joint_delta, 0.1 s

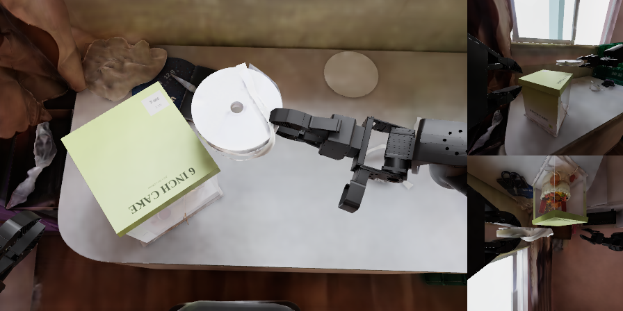R joints 85 -110 -70 -107 18 -31 -21, 447 -87 309, 32 95 -1, 1 1 100, 24. L joints 63 28 74 -136 -7 -45 -35, 265 339 311, 80 -49 -34, -30 17 -94, 33. Camera 164 -3 992, 30 -1 -95, -2 -100 0

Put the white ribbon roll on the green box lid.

R480374494593481442508476 L500500500500500500500501
